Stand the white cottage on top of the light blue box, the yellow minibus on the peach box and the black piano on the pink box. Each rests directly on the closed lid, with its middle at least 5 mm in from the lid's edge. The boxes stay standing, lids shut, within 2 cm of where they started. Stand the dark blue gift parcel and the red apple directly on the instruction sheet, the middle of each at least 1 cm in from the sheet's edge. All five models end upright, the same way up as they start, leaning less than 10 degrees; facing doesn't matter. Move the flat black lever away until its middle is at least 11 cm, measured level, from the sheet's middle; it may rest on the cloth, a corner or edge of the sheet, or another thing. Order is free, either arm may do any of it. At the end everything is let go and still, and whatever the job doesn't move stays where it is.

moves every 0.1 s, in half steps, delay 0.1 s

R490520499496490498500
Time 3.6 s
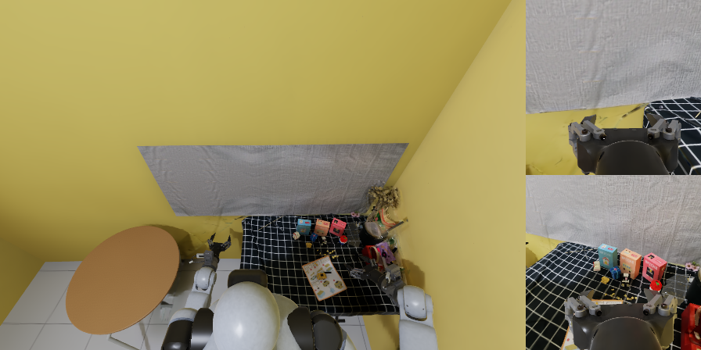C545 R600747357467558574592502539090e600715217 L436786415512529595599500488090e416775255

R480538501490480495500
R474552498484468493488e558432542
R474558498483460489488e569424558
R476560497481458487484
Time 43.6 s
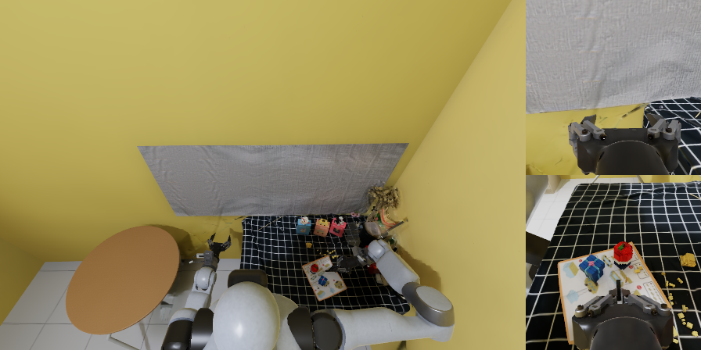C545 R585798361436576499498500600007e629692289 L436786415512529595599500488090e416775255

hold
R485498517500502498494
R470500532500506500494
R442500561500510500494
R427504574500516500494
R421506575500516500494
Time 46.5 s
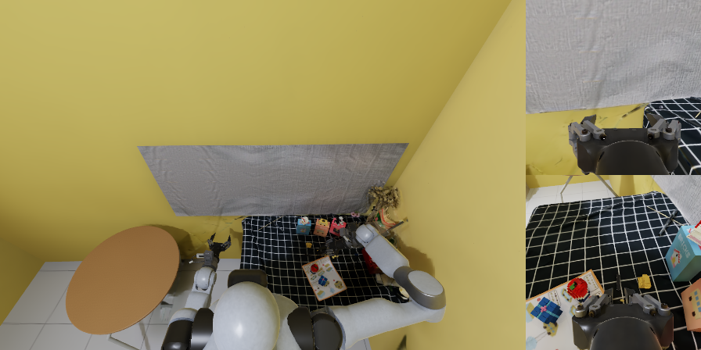C545 R574787384437577510516500599022e627688298 L436786415512529595599500488090e416775255

R500496500
hold
R500496500
R500496500
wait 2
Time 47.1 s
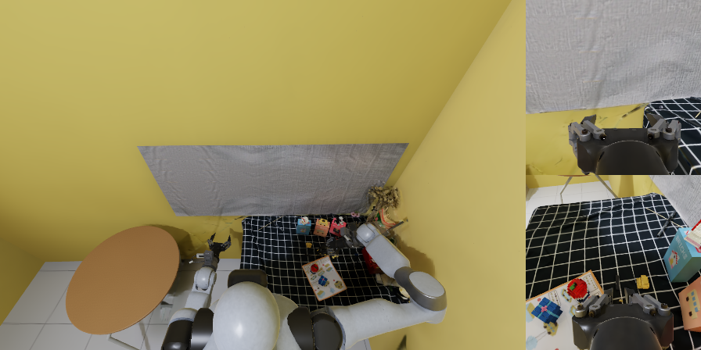C545 R574786385437577511516500599022e628688298 L436786415512529595599500488090e416775255

hold
hold
hold
hold
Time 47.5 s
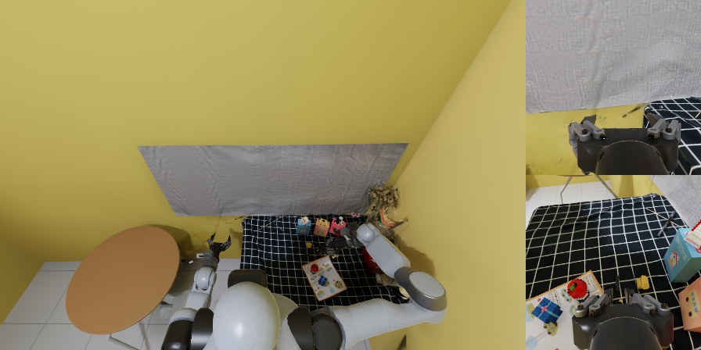C545 R574786385437577511516500599022e628688297 L436786415512529595599500488090e416775255

hold
hold
hold
hold
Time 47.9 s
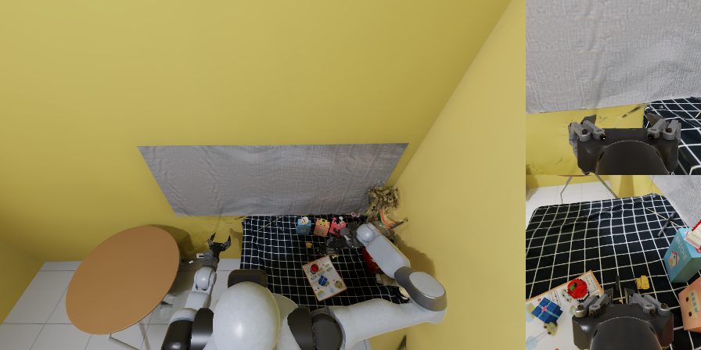C545 R574786385437577511516500599022e628688297 L436786415512529595599500488090e416775255

hold
hold
hold
hold
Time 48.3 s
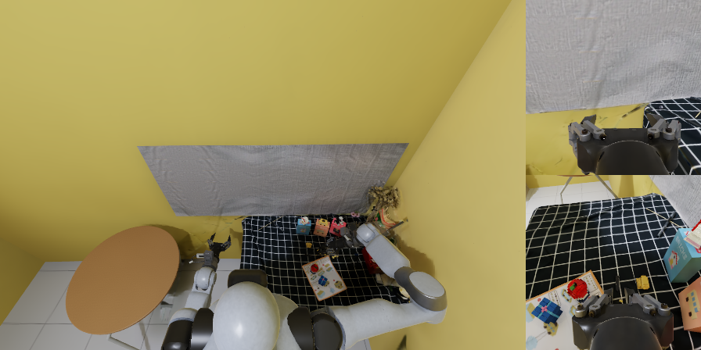C545 R574786385437577511516500599022e628688297 L436786415512529595599500488090e416775255

done
